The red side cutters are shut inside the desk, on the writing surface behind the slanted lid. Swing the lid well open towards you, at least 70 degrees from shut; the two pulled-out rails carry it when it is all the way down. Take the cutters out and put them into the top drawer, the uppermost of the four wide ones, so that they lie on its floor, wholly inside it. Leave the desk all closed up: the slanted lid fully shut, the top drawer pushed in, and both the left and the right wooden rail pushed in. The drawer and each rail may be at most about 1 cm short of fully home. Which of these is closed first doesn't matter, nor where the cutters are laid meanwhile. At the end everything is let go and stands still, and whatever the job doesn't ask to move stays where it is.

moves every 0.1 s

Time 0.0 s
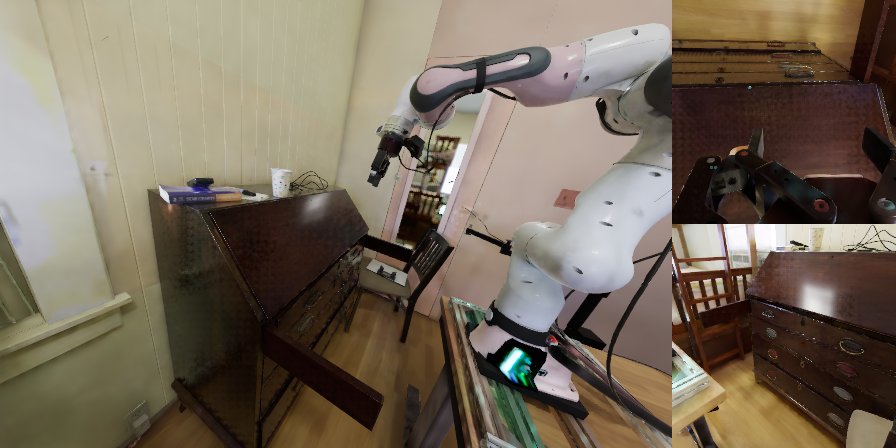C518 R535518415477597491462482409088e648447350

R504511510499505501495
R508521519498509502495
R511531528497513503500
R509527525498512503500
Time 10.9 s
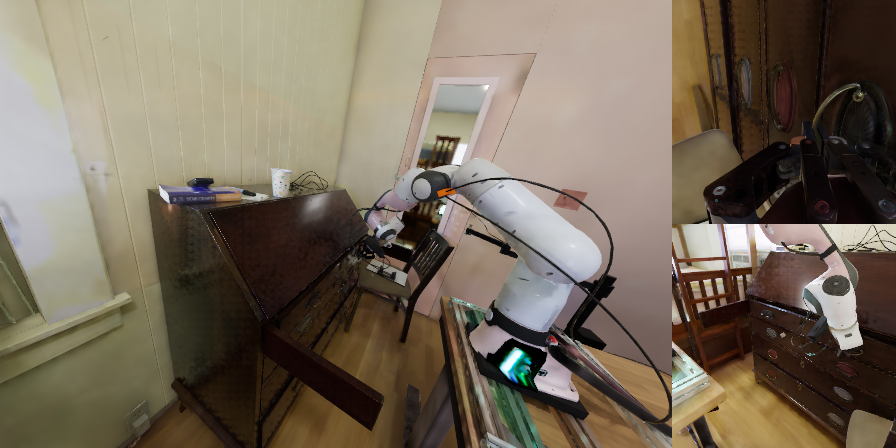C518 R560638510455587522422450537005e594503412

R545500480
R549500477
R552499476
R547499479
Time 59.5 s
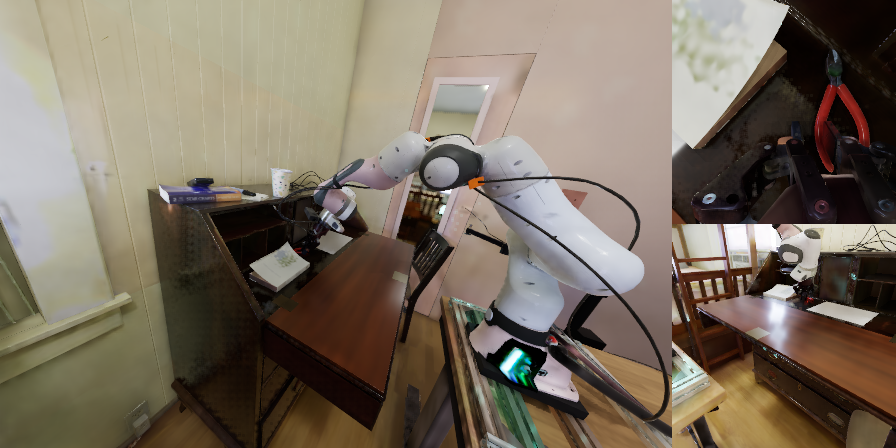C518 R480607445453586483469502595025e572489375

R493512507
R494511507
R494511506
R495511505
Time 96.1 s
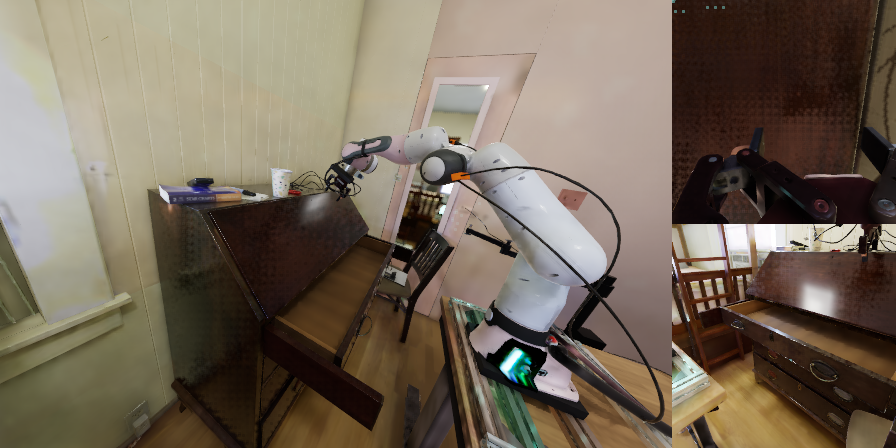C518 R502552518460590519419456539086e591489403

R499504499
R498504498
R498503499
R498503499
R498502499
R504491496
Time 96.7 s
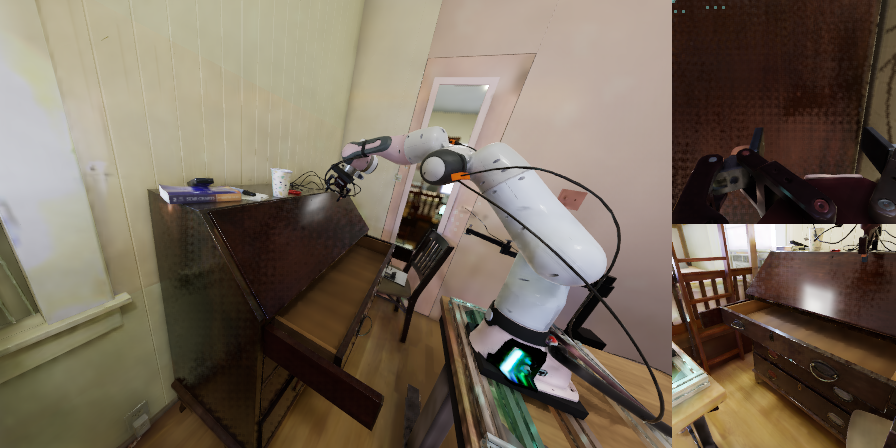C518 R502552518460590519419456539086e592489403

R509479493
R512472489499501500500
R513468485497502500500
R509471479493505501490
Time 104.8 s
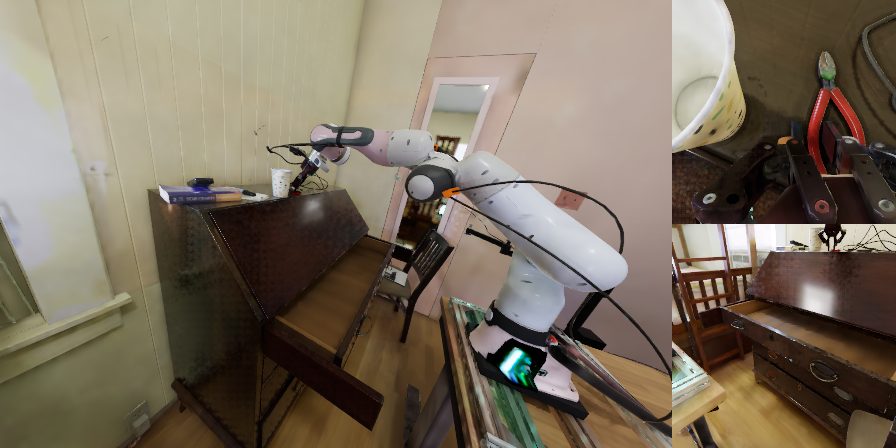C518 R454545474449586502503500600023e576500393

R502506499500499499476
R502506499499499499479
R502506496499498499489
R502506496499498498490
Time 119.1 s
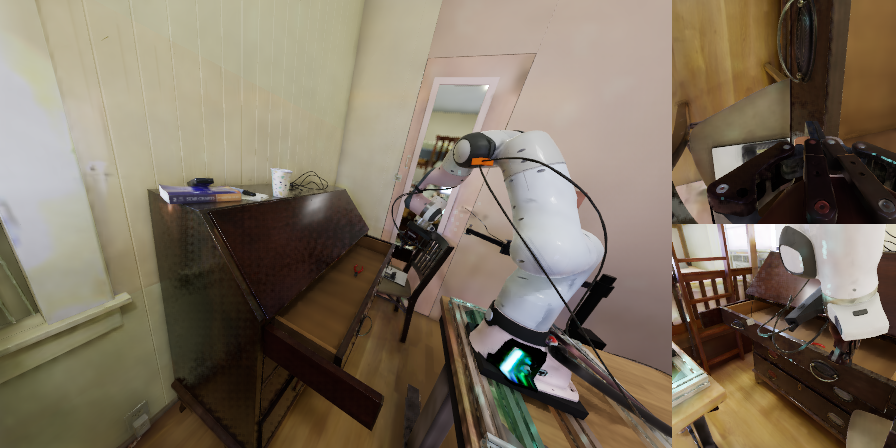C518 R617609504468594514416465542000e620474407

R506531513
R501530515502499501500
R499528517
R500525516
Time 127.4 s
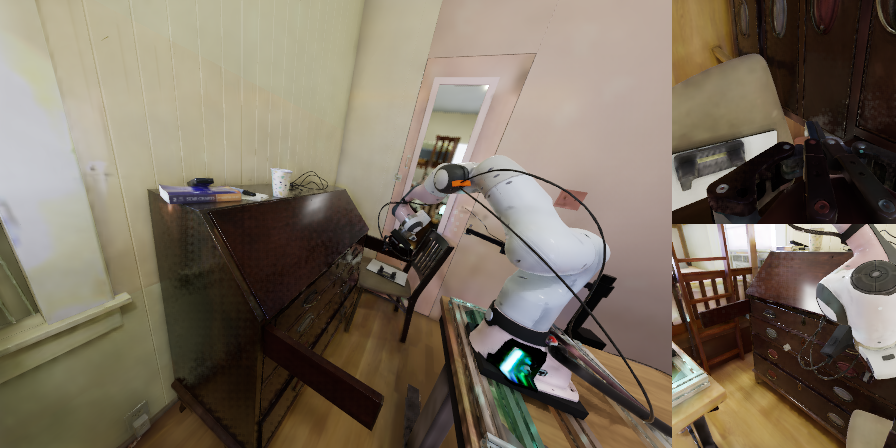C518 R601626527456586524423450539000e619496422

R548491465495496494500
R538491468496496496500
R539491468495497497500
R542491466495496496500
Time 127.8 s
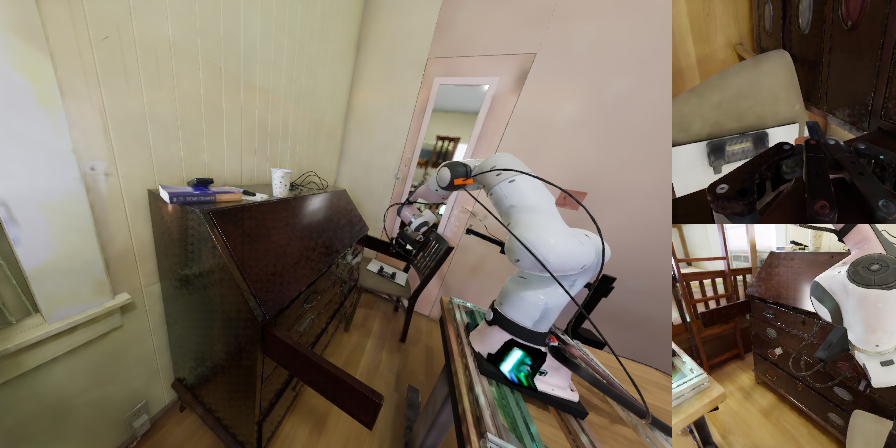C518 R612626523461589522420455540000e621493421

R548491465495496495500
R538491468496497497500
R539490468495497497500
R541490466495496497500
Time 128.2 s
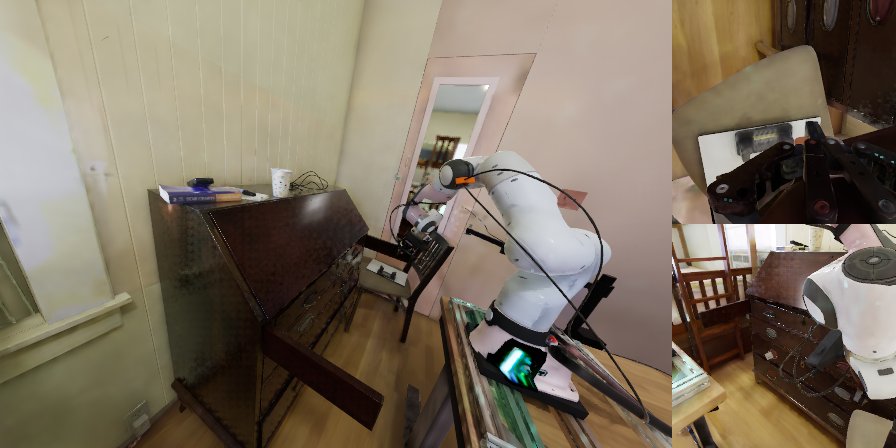C518 R624626520466592520418460542000e623491420

R547491465495496496500
R537491468495497497500
R538491468495497497500
R539491467495496497500
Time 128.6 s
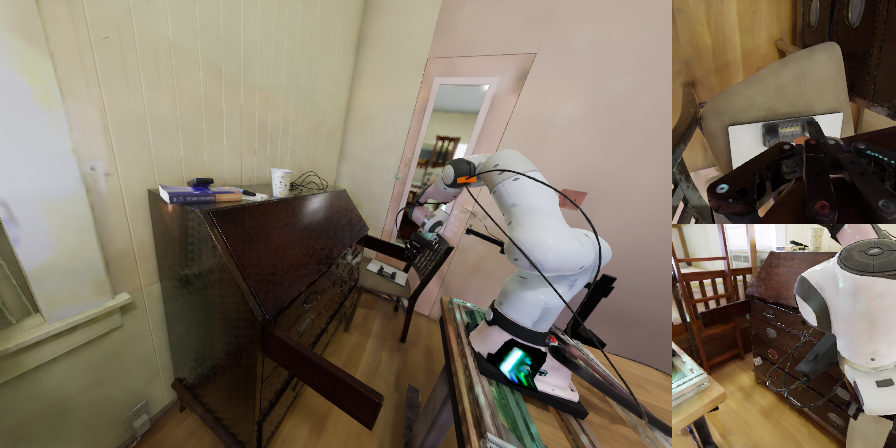C518 R635626516471594517416466543000e625489419

R545491465495497496500
R534491469496497498500
R536491474496497498500
R539492480495496498500
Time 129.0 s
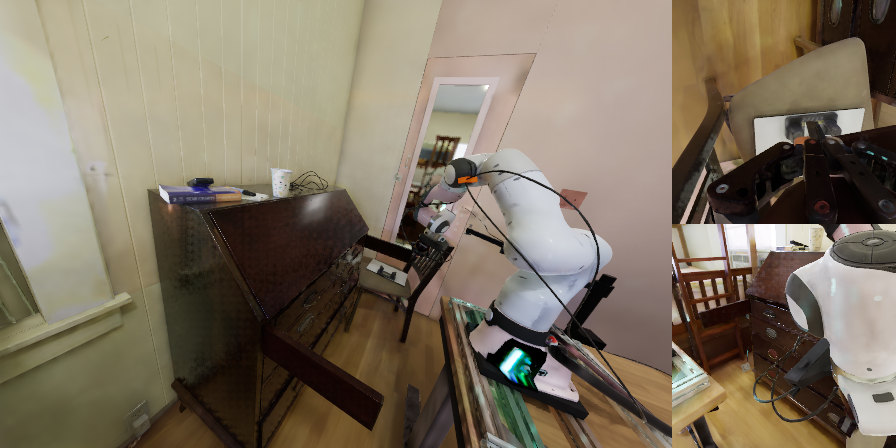C518 R646625513476596515415471543000e626488419

R532493482496496499500
R529495494496497500500
R525497504497497500500
R522499510497497500500
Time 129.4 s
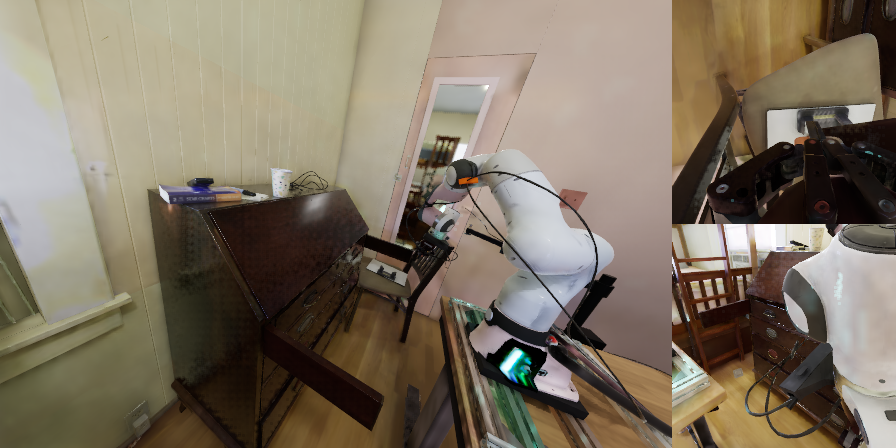C518 R653624514477596514413473542000e629489420

R519503512497498500500
R517506510496499500500
R515507508496499500500
R513506506496499500500
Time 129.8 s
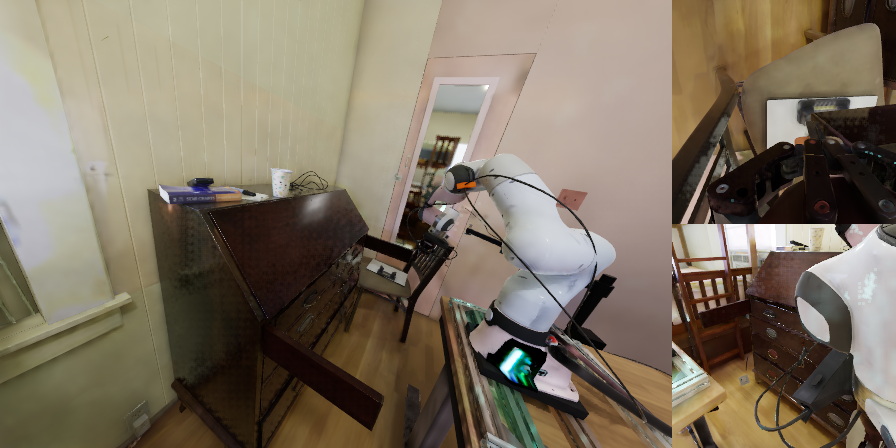C518 R656624520477596514413474542000e630493422

R513505504497499501500
R512503502497500501500
R513502501497500501500
R512502500497500501500
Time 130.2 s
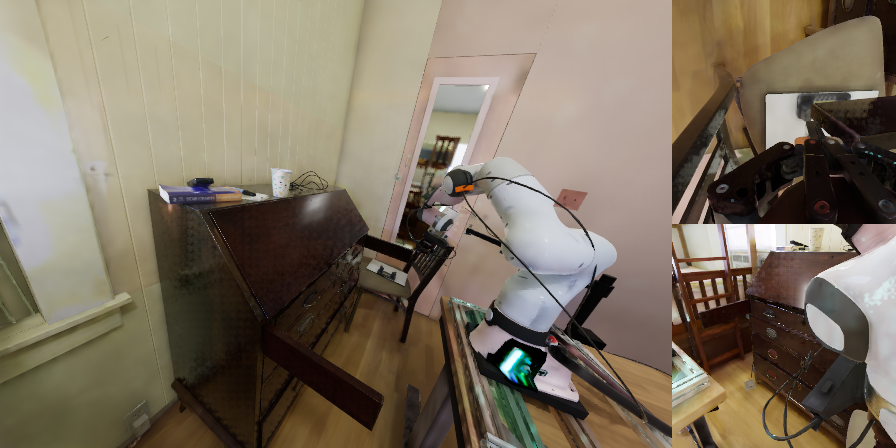C518 R657625523477596514413473542000e631496424

R512502499496499500500
R511502496496499500500
R510502494496499500500
R510501492497500501500
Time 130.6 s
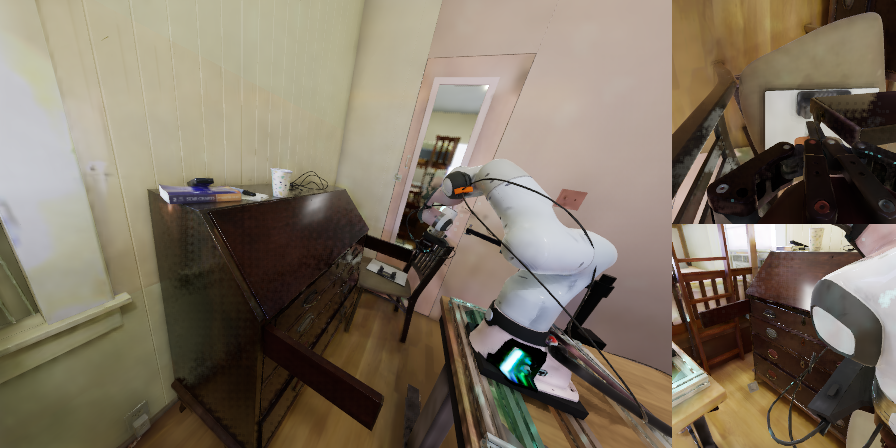C518 R657625525477596514413474541000e632498425

R510501491497500501500
R510500490497500501500
R509500490497500501500
R508499491497500500500
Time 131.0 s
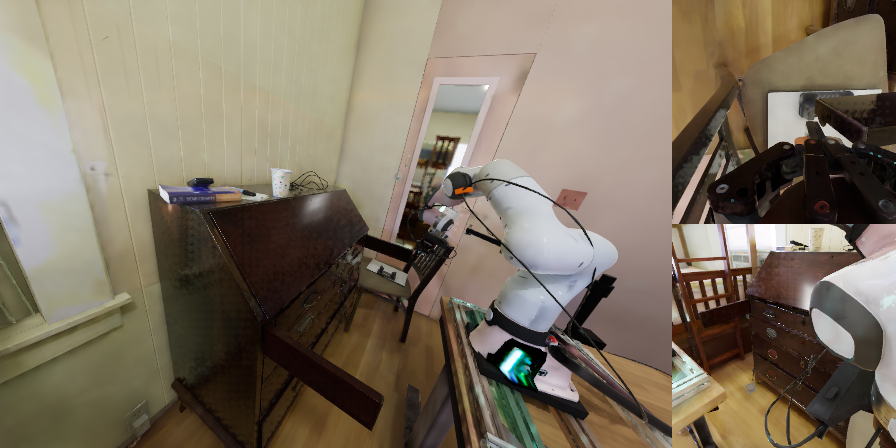C518 R659626524477597512413474542000e632498425

R505499494
R501498496
R498498498
R498498499
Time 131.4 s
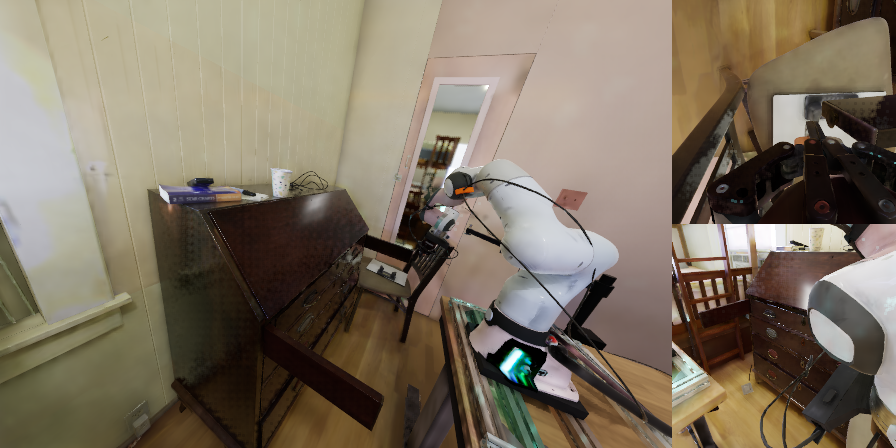C518 R660626523477597511413475542000e633498425

R498498500
R498498500
R498498500
R498498499
R498498499
R499499499
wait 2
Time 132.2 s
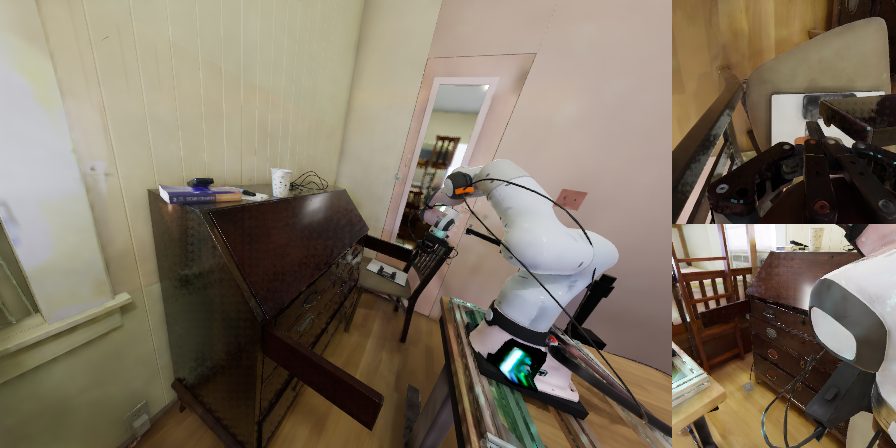C518 R660625523477597511413475542000e633498425

R500500498
R494501500
R488501502
R483502504
R481502506
R484502507
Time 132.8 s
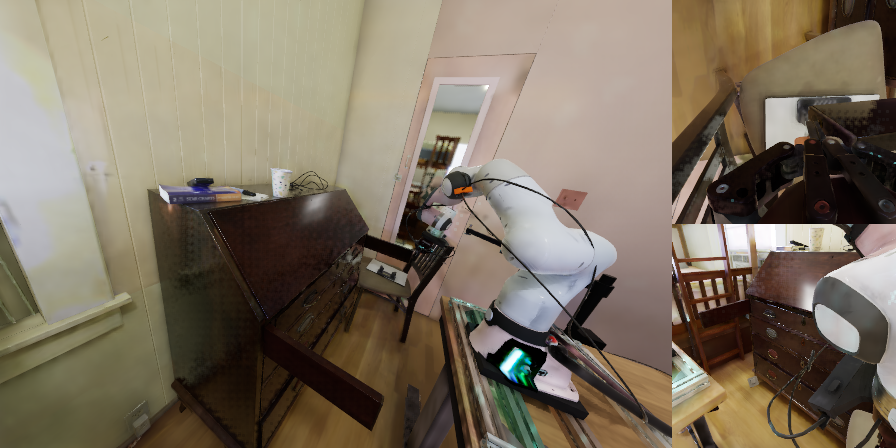C518 R655625523477597510413475542000e631498424

R488502507
R492501508
R493502509
R489502512501500500500
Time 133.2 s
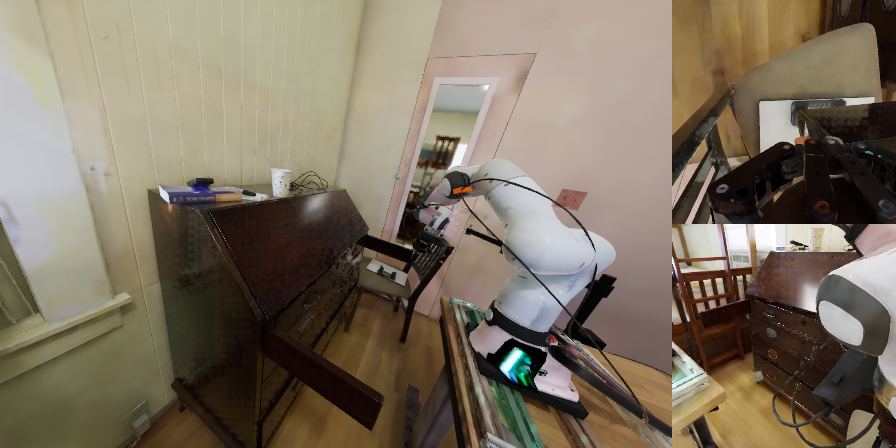C518 R652625524477597510413475542000e629498424

R483502515502500501500
R471503521503501503500
R460503526504502504500
R451504530505504506500
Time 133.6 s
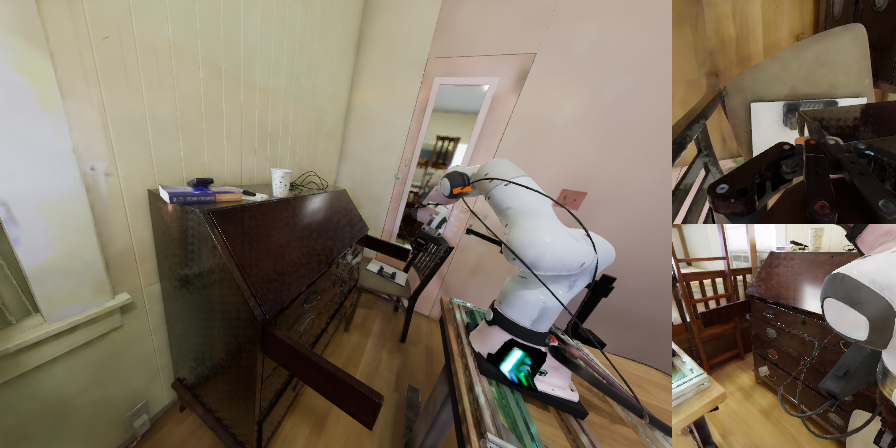C518 R646625526475596510414473543000e629498424

R447505533506506507500
R451506532506506507500
R451507533507507508500
R450507533507508509500
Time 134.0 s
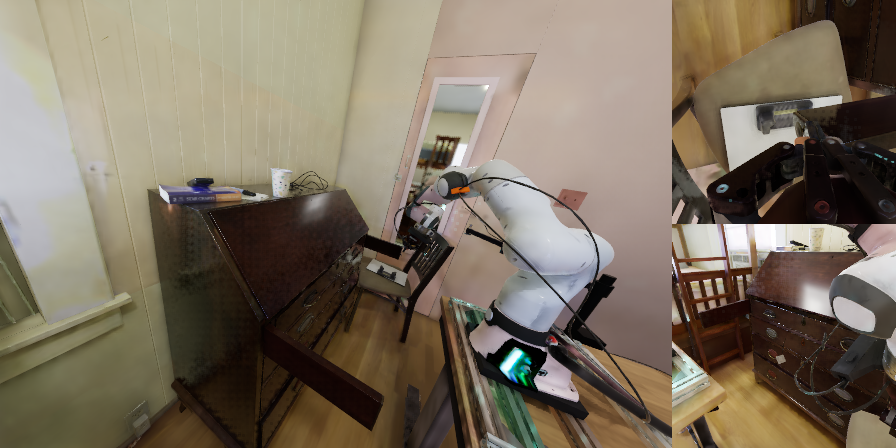C518 R634624532471595514418467546000e626500425

R455507531507507508500
R453508532507507508500
R451508533507508508500
R455508532507508508500
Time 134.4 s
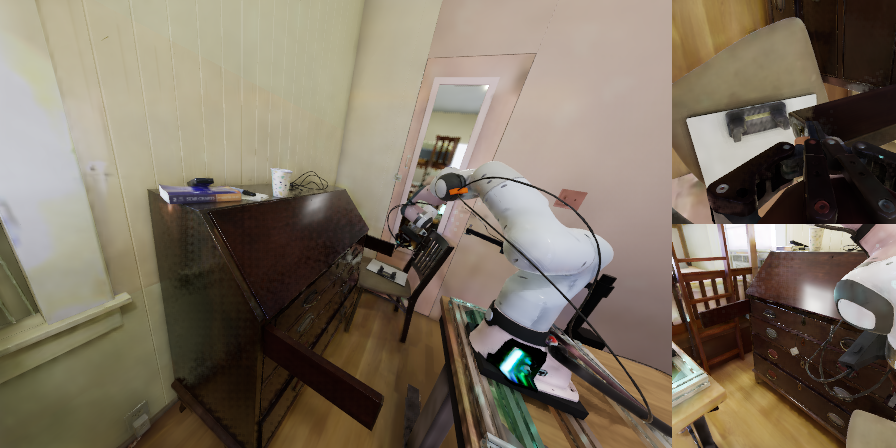C518 R622624537466592520423460550000e624502425

R453508532508508508500
R452508533508509508500
R456509531508508508500
R455509532509508508500
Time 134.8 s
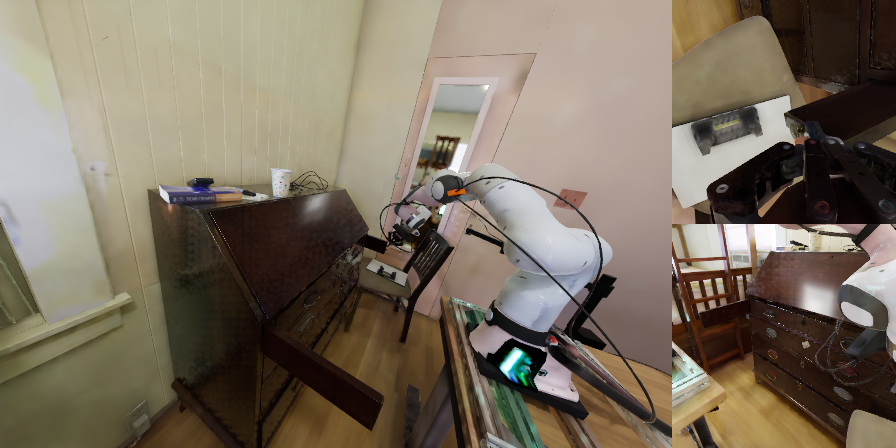C518 R610624543461588527429453552000e622505426

R453509533509509509500
R458509530509509508500
R456509531509509508500
R455509532509509509500
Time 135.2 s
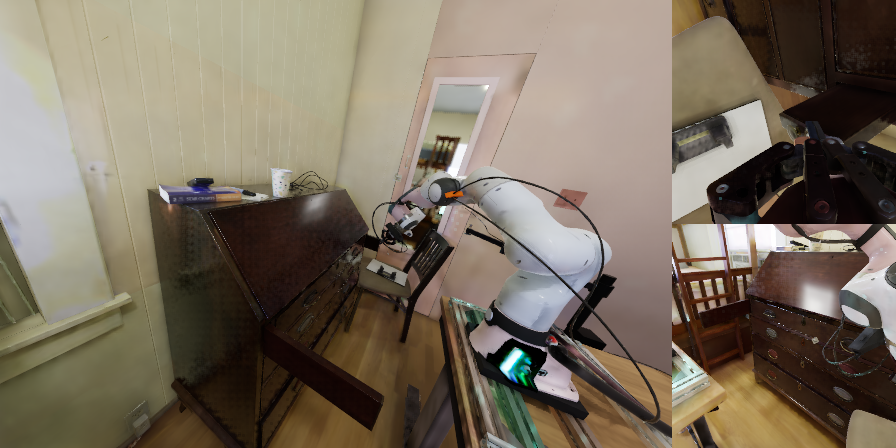C518 R598624548457584535436445553000e619509426

R458509530508509508500
R460509530508509508500
R463509528508508507500
R466509527508508507500
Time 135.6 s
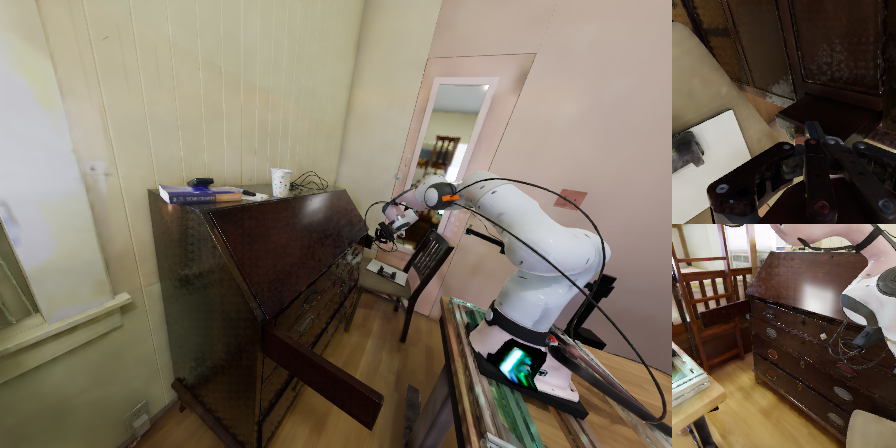C518 R587623553454579541442438554000e617514427

R474509523506507506500
R480509520505505504500
R483509519504504503500
R488508516504504502500
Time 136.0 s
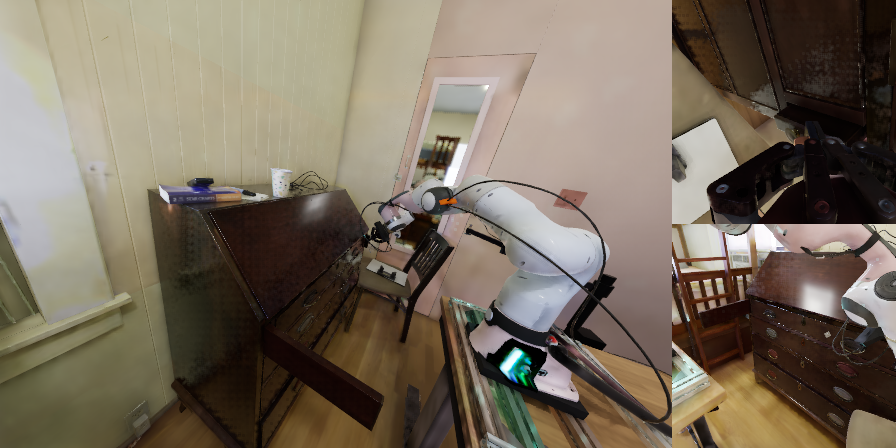C518 R581624556453577544445436554000e615519427

R489508516503504502500
R491508515503503501500
R491508515503503501500
R491508515503503500500
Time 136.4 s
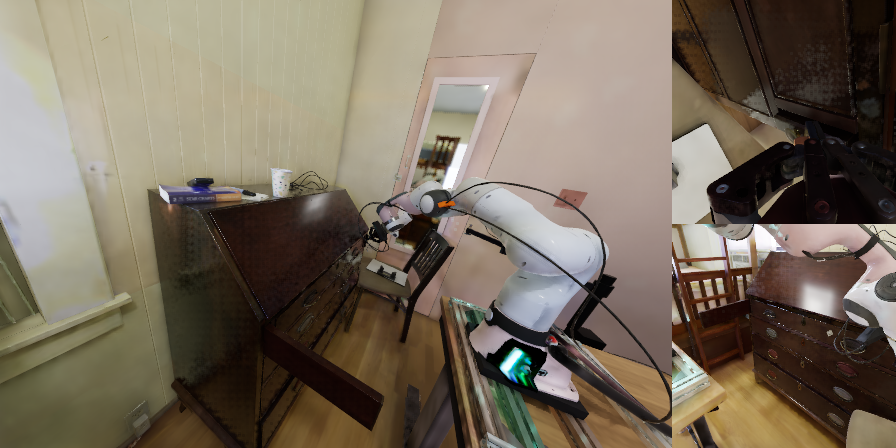C518 R578624558452576545447435554000e615521427

R491508514503502500500
R491508514503502500500
R493508513503502499500
R496508511502502499500
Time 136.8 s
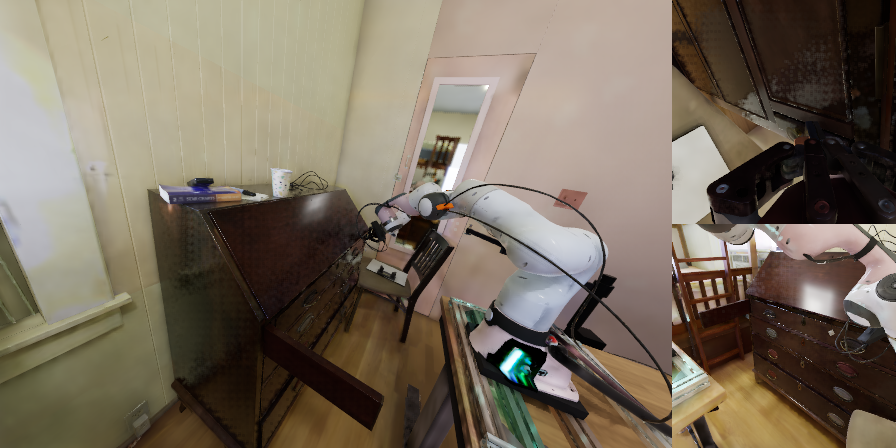C518 R577624559453576545447435554000e614524427

R495506511502502500500
R495505510503501500500
R494505510503501501500
R494505509503501501500
R494505509503501501500
R494505509503501501500
R494505509503501501500
R494505509503501501500
R494505509503501501500
R494505509503501501500
R494505509503501501500
R494505509503501501500
R504503498501498498500
R514502486499496496500
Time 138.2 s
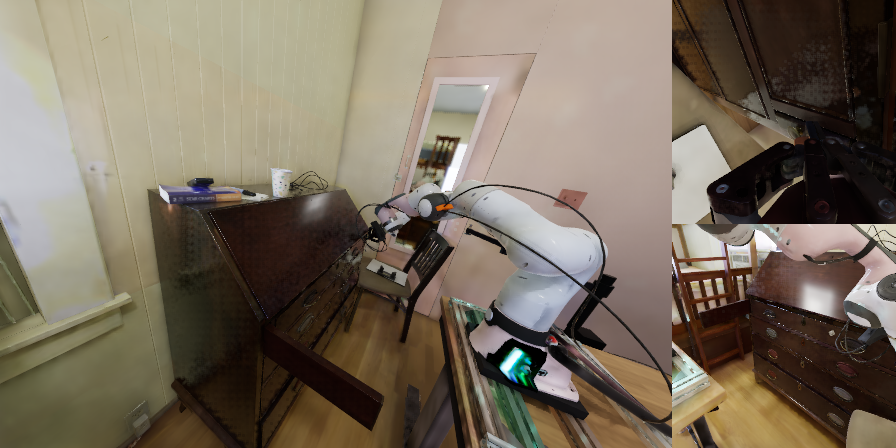C518 R577625559453576545447435554000e614524427

R517501482498495495500
R521499469495493493500
R522497458494492492500
R519497456494492492500
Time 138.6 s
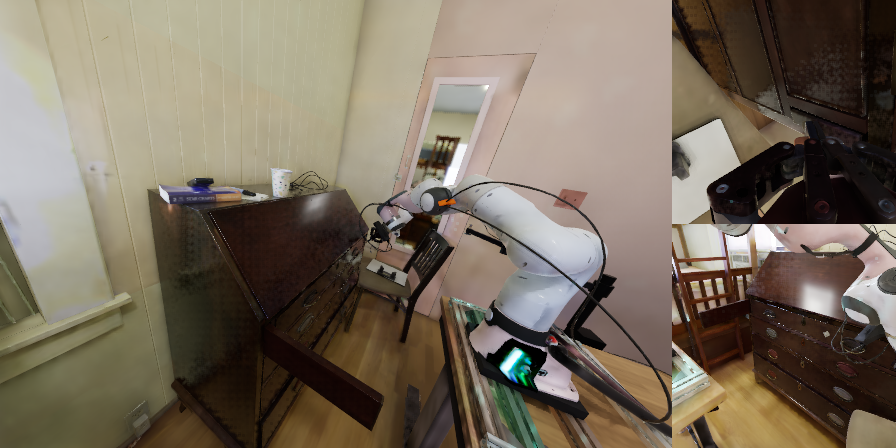C518 R582624554455580540441440554000e614517426

R512496449494493492500
R507496444494493491500
R503496439493493490500
R502496437493493490500
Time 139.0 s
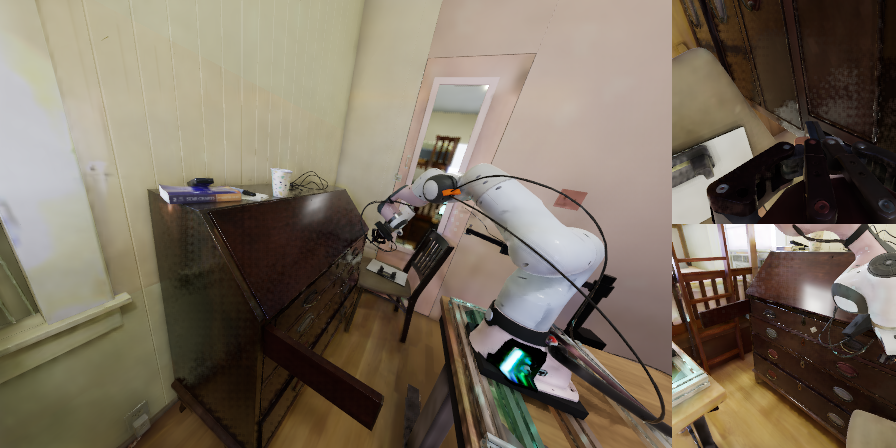C518 R582622541459585533433447553000e611505422

R503495437494493490500
R505494438494493490500
R508495452496495492500
R508494454496496492500
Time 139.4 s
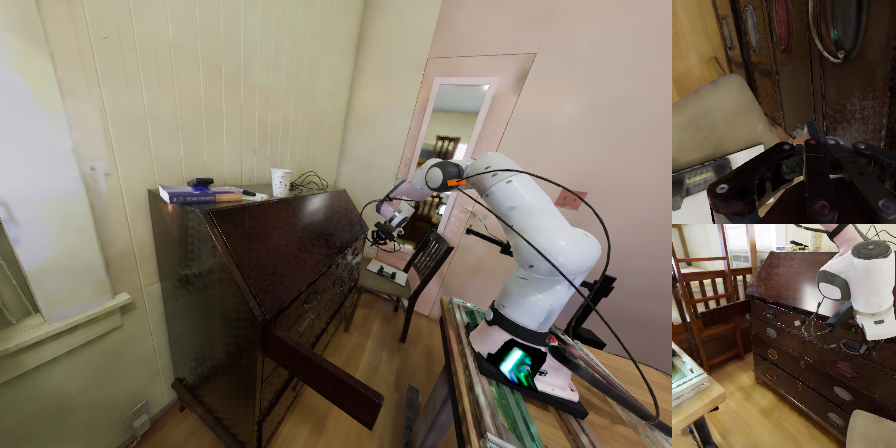C518 R580621526463590524426456551000e607495416

R507494453496496491500
R506494449496496490500
R505495460497498493500
R504495460498498493500
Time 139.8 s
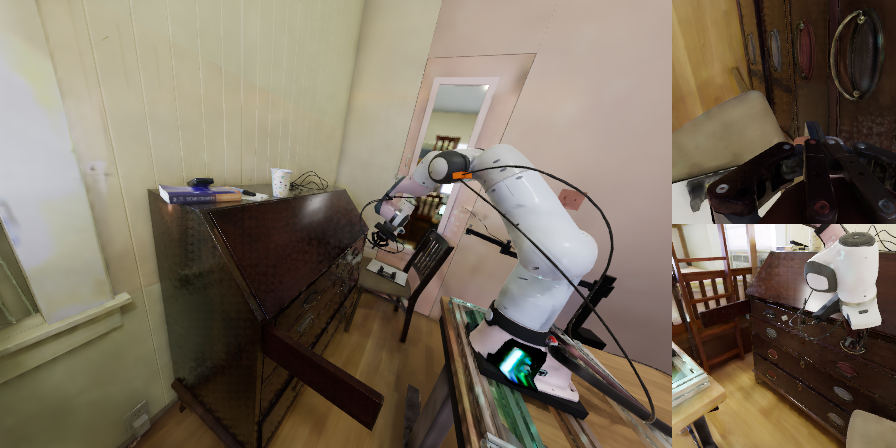C518 R579620513469593518421464549000e604487410

R504495458498498493500
R504494454497497492500
R501494450497497492500
R499493449498498492500
